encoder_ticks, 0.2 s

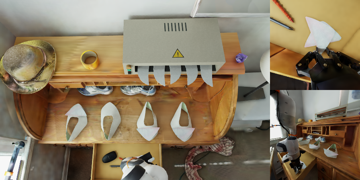R joints -45 45 9 -151 18 198 89, 262 -216 25, 0 0 -100, 58 -82 0, 40. Camera 335 -145 1435, 34 8 -94, 16 -99 -2
1540,2562,2146,334,2248,4297,3060,40

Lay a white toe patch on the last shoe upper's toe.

1540,2560,2145,333,2251,4290,3062,0
